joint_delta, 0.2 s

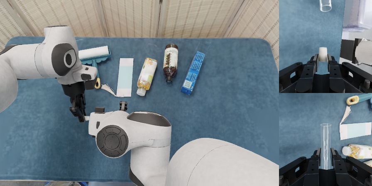R joints 19 7 16 -143 -58 164 -43, 427 65 141, 42 3 -91, 91 -7 42, 19. L joints 14 21 -15 -117 -2 100 38, 426 221 137, -61 -11 -79, -78 -8 62, 18. Camera 222 -7 858, 39 2 -92, 4 -100 0

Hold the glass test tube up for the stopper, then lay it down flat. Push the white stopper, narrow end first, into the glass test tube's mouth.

R532556505564440459515481 L499558506567518455516482
